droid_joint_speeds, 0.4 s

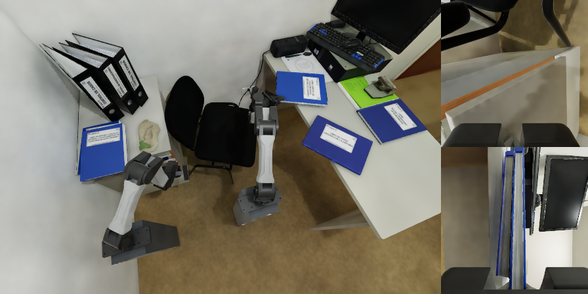R joints -18 157 95 61 54 -90, 491 -636 25, 31 -95 -1, 1 -1 100, 14. L joints -39 154 56 44 -19 67, 370 129 -213, 64 -9 -76, -75 14 -65, 0. Camera -92 -87 906, 41 -12 -91, -29 -96 0

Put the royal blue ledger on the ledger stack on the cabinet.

[0.00, 0.00, 0.00, 0.00, 0.00, 0.00, 1.00, 0.01, 0.00, 0.01, 0.00, 0.02, 0.02, 1.00]
